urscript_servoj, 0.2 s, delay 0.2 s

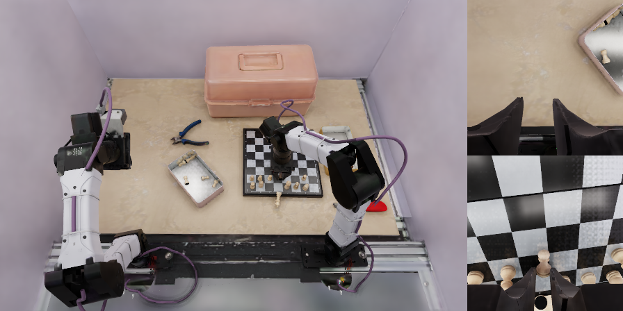R joints 30 105 70 -51 9 35, 269 -156 37, 11 -11 -99, -9 -99 10, 14. L joints 11 59 67 -63 6 9, 232 334 222, 57 0 -82, -1 -100 -1, 32. Camera -162 13 956, 49 0 -87, -1 -100 0
servoj([0.5226, 1.8329, 1.2137, -0.8945, 0.1639, 0.6034]) # right
rq_move(214) # right
servoj([0.1906, 1.0241, 1.1688, -1.0932, 0.1108, 0.1625]) # left
rq_move(163) # left

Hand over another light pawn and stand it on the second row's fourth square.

servoj([0.5217, 1.8069, 1.2722, -0.9786, 0.1643, 0.6026]) # right
rq_move(237) # right
rq_move(165) # left
